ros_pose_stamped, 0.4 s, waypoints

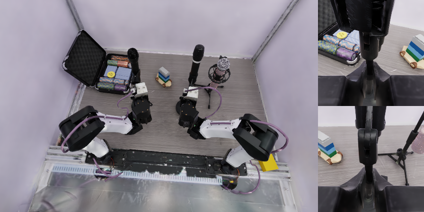R 321 -97 165, 99 -14 -3, -14 -99 6, 12. L 318 168 168, 94 33 -1, 33 -94 2, 11. Camera -165 33 912, 47 2 -88, 7 -100 1
right_pose: {position: {x: 0.3211, y: -0.0969, z: 0.1648}, orientation: {x: 0.716, y: -0.031, z: 0.694, w: 0.070}}
right_gripper: {position: 0.0116}
left_pose: {position: {x: 0.3179, y: 0.1678, z: 0.1675}, orientation: {x: -0.699, y: -0.127, z: -0.695, w: 0.111}}
left_gripper: {position: 0.0111}

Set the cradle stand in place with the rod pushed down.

right_pose: {position: {x: 0.3210, y: -0.0968, z: 0.1701}, orientation: {x: 0.717, y: -0.030, z: 0.693, w: 0.071}}
right_gripper: {position: 0.0518}
left_pose: {position: {x: 0.3178, y: 0.1677, z: 0.1729}, orientation: {x: -0.700, y: -0.126, z: -0.694, w: 0.112}}
left_gripper: {position: 0.0556}
